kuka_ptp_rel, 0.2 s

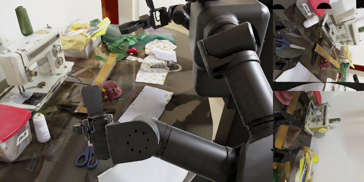R joints 36 -21 -57 -148 -49 46 27, 393 -392 217, 92 26 -28, 26 -96 -2, 65. L joints 23 57 28 -122 30 31 -59, 403 284 115, 42 -68 -60, -87 -48 -6, 67. Camera 209 822 612, 6 -83 -55, -100 -8 1

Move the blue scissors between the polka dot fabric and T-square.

R: PTP_REL {A1 -0.39, A2 -0.97, A3 -0.12, A4 1.58, A5 0.10, A6 -0.29, A7 0.74}
R: GRIP(54.8)
L: PTP_REL {A1 -8.08, A2 5.79, A3 -11.76, A4 7.02, A5 -0.52, A6 -5.83, A7 -3.06}
L: GRIP(59.2)
